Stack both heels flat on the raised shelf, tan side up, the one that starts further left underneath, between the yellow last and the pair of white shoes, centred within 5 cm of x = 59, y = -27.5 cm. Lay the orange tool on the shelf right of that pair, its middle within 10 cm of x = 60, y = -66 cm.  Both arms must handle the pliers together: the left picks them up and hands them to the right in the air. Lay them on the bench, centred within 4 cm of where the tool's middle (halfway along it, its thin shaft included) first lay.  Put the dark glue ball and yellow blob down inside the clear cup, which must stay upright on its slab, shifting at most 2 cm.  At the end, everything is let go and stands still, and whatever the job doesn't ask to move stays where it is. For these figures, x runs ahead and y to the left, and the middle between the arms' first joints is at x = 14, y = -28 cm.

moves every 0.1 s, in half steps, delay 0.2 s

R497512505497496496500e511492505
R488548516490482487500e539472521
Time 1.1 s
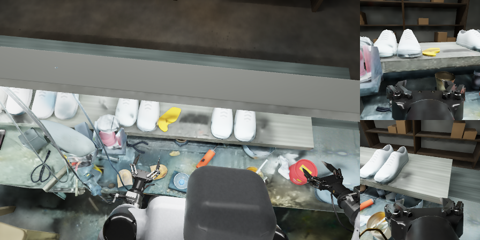C566 R632761327476558578596501528088e613729187 L470794343523525594597499477089e424740193

R475596524481464476500e575448546
R458640518473446469500e599430573
R439672498467432468500e607424598
R429690468464422471500e604428621
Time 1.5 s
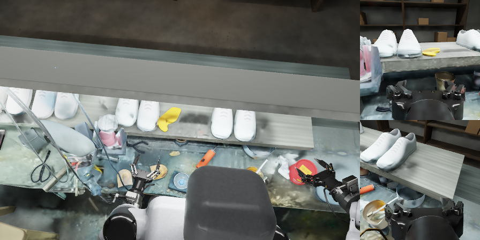C566 R628774331471568567588492546088e623723194 L470794343523525594597499477089e424740193

R427688438464418475500e589442629
R435668414467424480500e568458624
R450628414472438490500e547474602
R471578439483462494500e525486565
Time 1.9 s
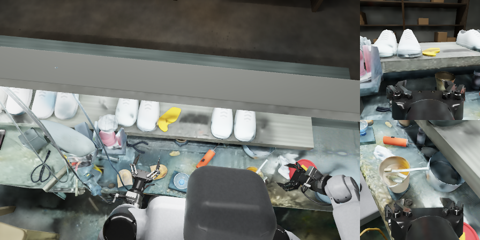C566 R614810324460587529547492588088e642710216 L470794343523525594597499477089e424740193

R492532473494486497500e510494525
R501508492
hold
hold
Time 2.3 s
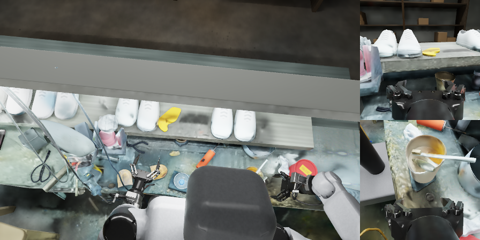C566 R608824314459591511525500597088e647707228 L470794343523525594597499477089e424740193

hold
R501510508500500500482
R500518516500500500482
R499522518498500500487
R500516512
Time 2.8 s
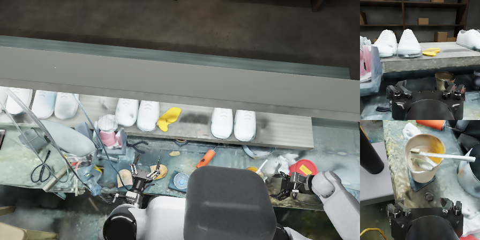C566 R608825315459591511525499597073e648707231 L470794343523525594597499477089e424740193

R502518512500500500480
R500524512500500500480
R498526512498500500486
R498526512
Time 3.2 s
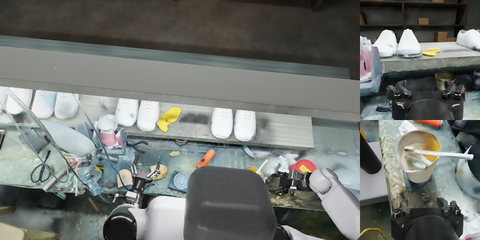C566 R608829319459591511525499597054e650707237 L470794343523525594597499477089e424740193

R499520508
R496522503500500500495
R494526503500500500495
R494524499
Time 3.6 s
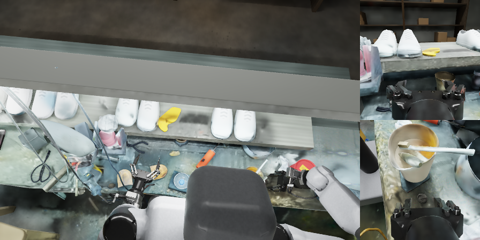C566 R608834321459591511525499597050e651707243 L470794343523525594597499477089e424740193

R498512498498500500465
R500504498498500500466
R500500498500500500476
R500500498500500500486
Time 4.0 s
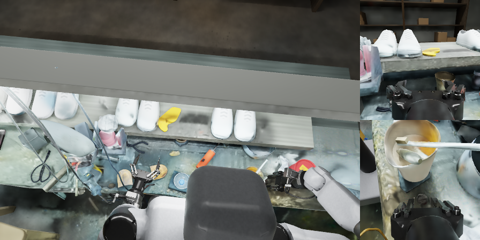C566 R607836321459591511525500597032e651707246 L470794343523525594597499477089e424740193

R498500498500500502486
R498500500500500502486
R500476498
R500450498
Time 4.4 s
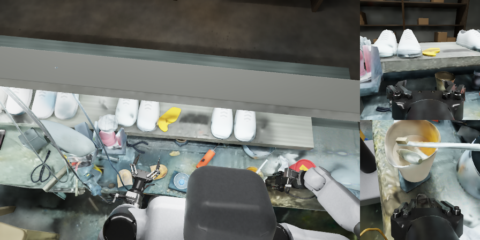C566 R607836321459590511525500597027e651707244 L470794343523525594597499477089e424740193

R498412498
R495390495
R493378495
R493376493e472526419
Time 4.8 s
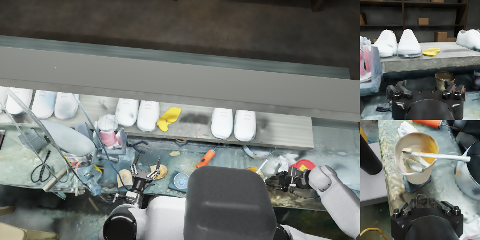C566 R608825319459591510525501597027e649708235 L470794343523525594597499477089e424740193

R495376491e472526431
R495376493
R496426499
R496476503
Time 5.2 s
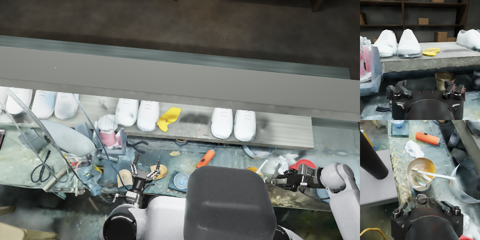C566 R607797315459590510525501597027e644712220 L470794343523525594597499477089e424740193

hold
hold
hold
hold
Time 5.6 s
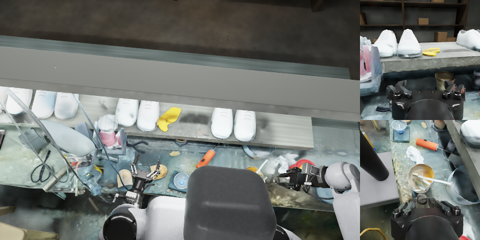C566 R607794316459590511525500597027e643712218 L470794343523525594597499477089e424740193

R495500505e503500504
R482502515502498502490e506496513
R464506529506496503490e514492526
R445510538507492505490e518490540
R424512545507490509490e522488555
R406514550510490511490e523486565
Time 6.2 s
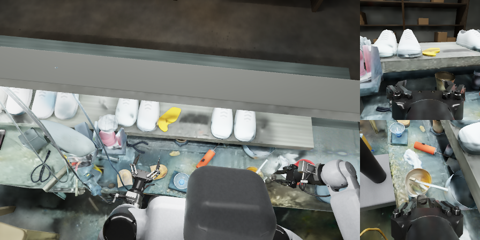C566 R602795320457589513524497597027e645711222 L470794343523525594597499477089e424740193

R394518547510492513490e522484574
R379518543510492515490e522486584
R370520535508492517490e519490592
R360522524504492518490e514494601
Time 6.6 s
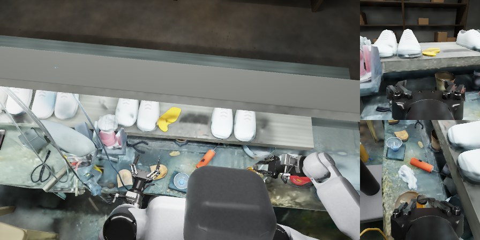C566 R579797333448583518519490598027e650709238 L470794343523525594597499477089e424740193

R359522514503494518490e509498608
R357522502503498518490e501502609
R365524489500500514490e495502610
R372524478496500513490e487508611
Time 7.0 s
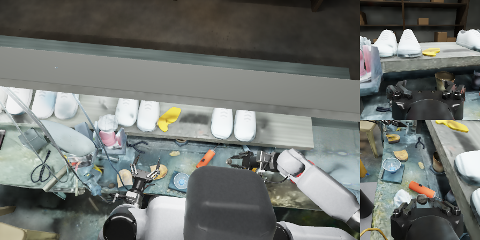C566 R554801338438576520517489598027e652708256 L470794343523525594597499477089e424740193

R380528468494502513490e481514608
R391530459493502509490e476518600
R404530451493502507490e471520595
R418528451493504505490e468520585
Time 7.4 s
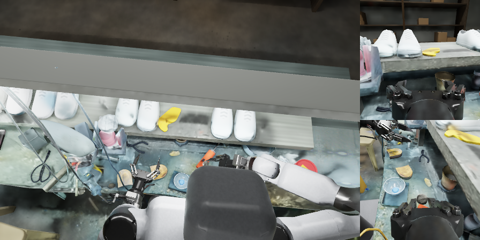C566 R526806334432570520521492597027e648710280 L470794343523525594597499477089e424740193

R432528449492504503490e466520577
R442524450492502501490e467520567
R455520454494502499490e469518555
R468518462496502499490e474516542
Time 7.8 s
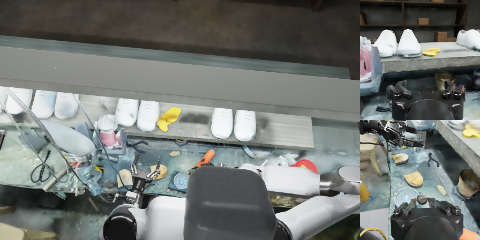C566 R513811326431569520524497597027e643713295 L470794343523525594597499477089e424740193

R477514469e480512531
R487508482496500501490e488508518
R495502493e495504507
hold
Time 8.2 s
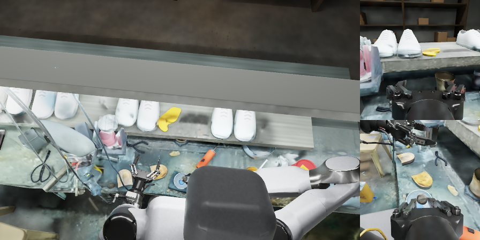C566 R507814320431570519525499597027e638716303 L470794343523525594597499477089e424740193

hold
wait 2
R494512503
R491522505
R491528507e468496545
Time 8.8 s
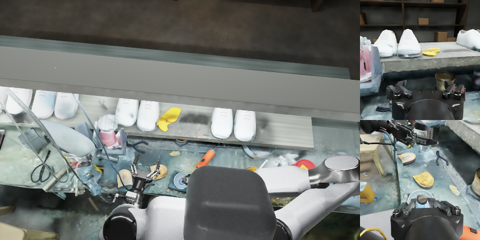C566 R507815319431570518525500597027e637716304 L470794343523525594597499477089e424740193

R493524509e465486549
R499528506
R501530506
R501532504e471500534
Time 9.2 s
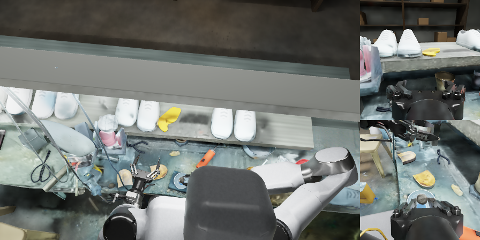C566 R505819320431570518525500597027e632716311 L470794343523525594597499477089e424740193

R501524504e469488537
R505514503502500498514
R504504501502500498508
R500502502500500498506
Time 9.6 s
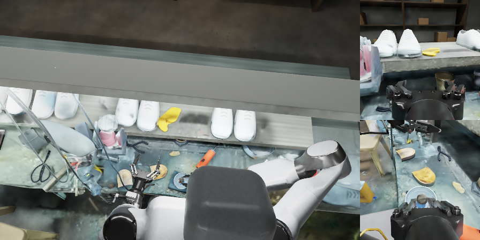C566 R504824320431570518525500597027e628716316 L470794343523525594597499477089e424740193

R500500500
hold
hold
R512482498
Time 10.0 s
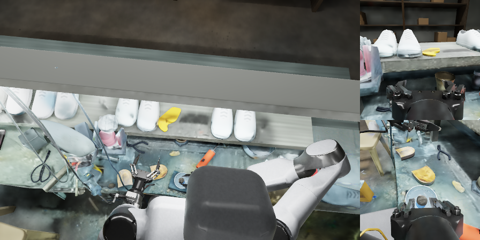C566 R504824320432571518525500597035e628715316 L470794343523525594597499477089e424740193

R523462495
R549442501500500502507
R565430505500500502507
R577426517502502500516e564416396
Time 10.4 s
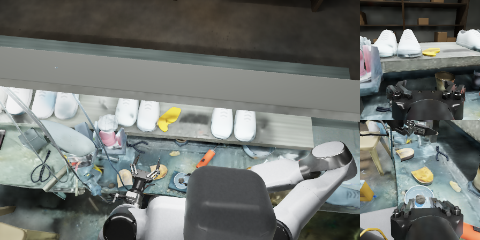C566 R510818320431571517525500597036e633708309 L470794343523525594597499477089e424740193

R577426517502500500512e558426379
R548456513502500500508
R515486508
hold
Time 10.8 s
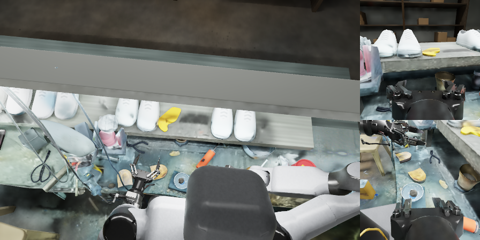C566 R523806323431570518525500597051e643697293 L470794343523525594597499477089e424740193

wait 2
R500506500501494496500e495496511
R505520505509478489500e481486537
R513538518519456477500e461474568
R525554535528440466500e442466589
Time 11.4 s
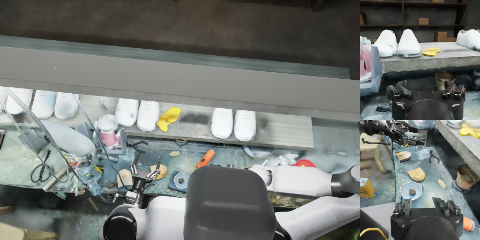C566 R524807322433572515518497598052e641694295 L470794343523525594597499477089e424740193

R534560554533430459500e423460600
R541558573534428455500e409458600
R543548591536432453500e402458591
R538534596532440457500e405464574
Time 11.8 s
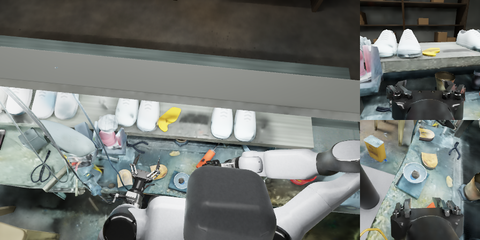C566 R530819330451587502465478591052e628687312 L470794343523525594597499477089e424740193

R526520587526454466500e423472553
R515508563517474479500e450484531
R504502530507490493500e479494511
R501500508
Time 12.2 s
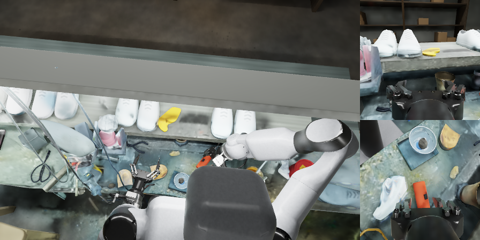C566 R536824345473596506432476569052e613681324 L470794343523525594597499477089e424740193

hold
hold
hold
R498512498
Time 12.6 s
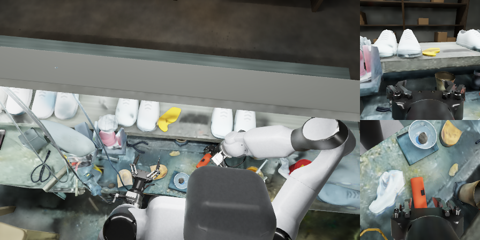C566 R536824346473596507431476569052e611681325 L470794343523525594597499477089e424740193

R497524494502502500500
R497526492
R495526493
R494528499
R494528501
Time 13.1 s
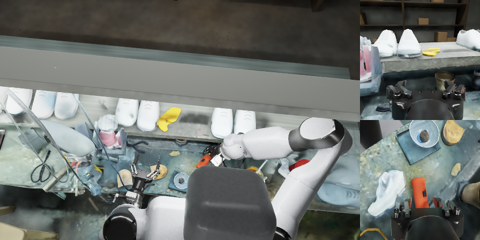C566 R535828345473596507432476569052e610684327 L470794343523525594597499477089e424740193

R494526503
R493526505
R495516507500500500471
R497506505500500500471
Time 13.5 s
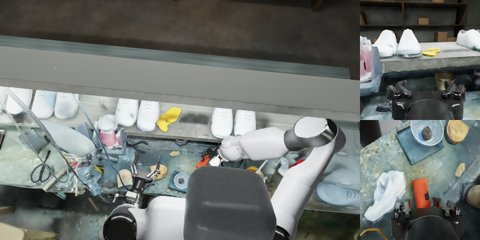C566 R534833345473596507432476569052e609688329 L470794343523525594597499477089e424740193

R498500502500500500479
R498500500500500500485
R498500500500500500485
R498500500500500500485
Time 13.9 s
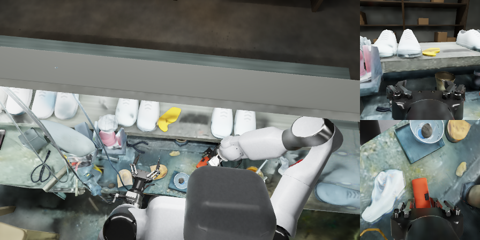C566 R534834346474596507431476569038e609688329 L470794343523525594597499477089e424740193

R501478496500502500490
R503456492
R516430482502516500490
R531418473502528502490
R541416462500532502490
R548420465498534500490
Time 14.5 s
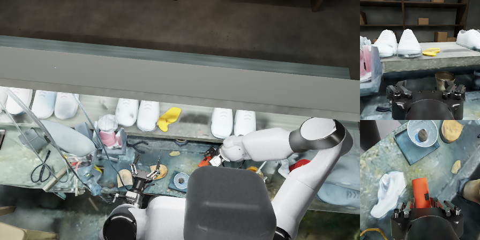C566 R538823343475596511440476576038e615682321 L470794343523525594597499477089e424740193

R552424470498534502490
R558428480502534502490
R565432485502536500490e552460396
R565434491500536502490e542460393
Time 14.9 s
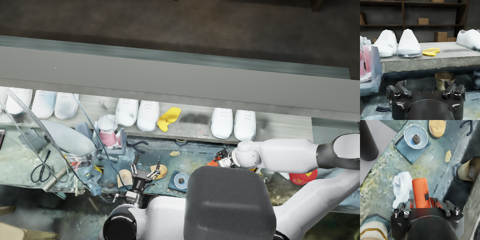C566 R548810339478596516459476588038e627674306 L470794343523525594597499477089e424740193

R570436498502536502490
R573438500502536500490
R570438498500536500490
R571438502502536502490e511472391
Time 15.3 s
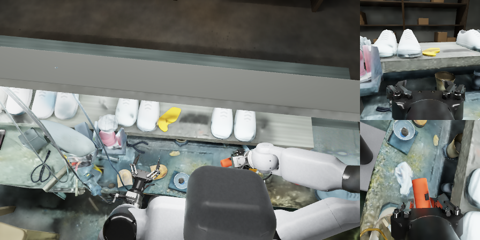C566 R565796337484596521487476596038e637668281 L470794343523525594597499477089e424740193

R571438502502536502490e494460398
R575438504502534500490
R575438504502536500490
R577436505504538499490e462446418
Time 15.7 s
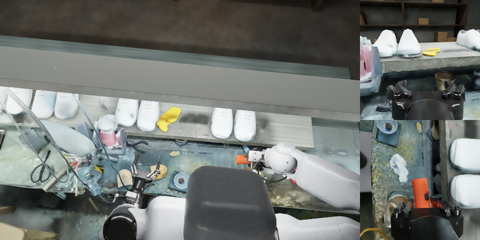C566 R580784336489596524512477597038e638662260 L470794343523525594597499477089e424740193

R577434505504536499490e442426429
R586434506504536497490
R551460505502522500490
R519486505502508500490e484484490
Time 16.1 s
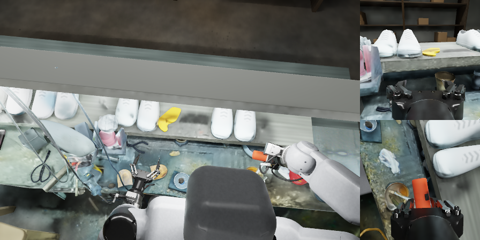C566 R595771336496596527536477590038e632654246 L470794343523525594597499477089e424740193

Re490486503
hold
hold
hold
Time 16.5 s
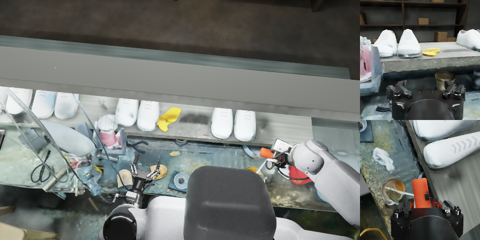C566 R598770336497596527540476589038e629651243 L470794343523525594597499477089e424740193

R505500509e497496510
R523500533500506498490e497488533
R547502564499514496490e493482566
R563506592499518496490e491482592
R566512610500518498490e489488611
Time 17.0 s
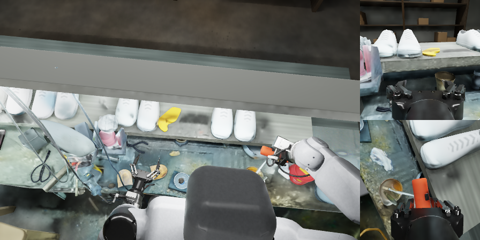C566 R600770340498596527542477588038e629650248 L470794343523525594597499477089e424740193

R562520623500518498490e489498621
R550528624502518500490e487510623
R534532612502514500490e489520609
R523530590502510500490e492522586
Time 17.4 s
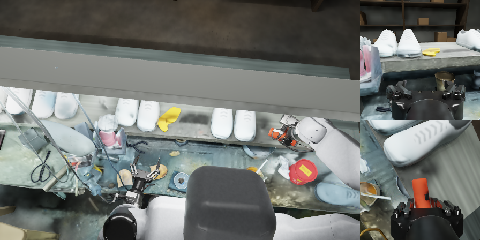C566 R613775365502596526554477581038e627649271 L470794343523525594597499477089e424740193

R512520559502506502490e493516553
R506508525e497506523
R501500508
R499498504
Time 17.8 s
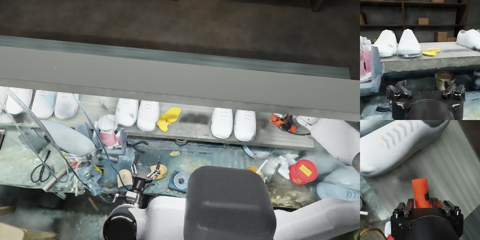C566 R616779376503596527558476578038e625652284 L470794343523525594597499477089e424740193

R499498504
R501498504
R501498504
hold
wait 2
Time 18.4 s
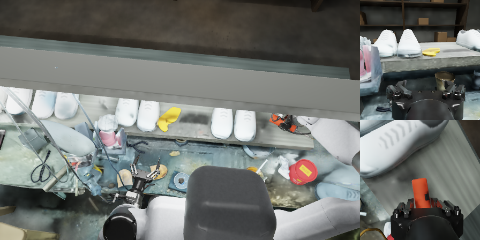C566 R616779377503596527558476578038e625652285 L470794343523525594597499477089e424740193

R500506500
R498514500
R498524498e479490525
R498530498500502500490e474488530
R505522495
R501514492498500498523
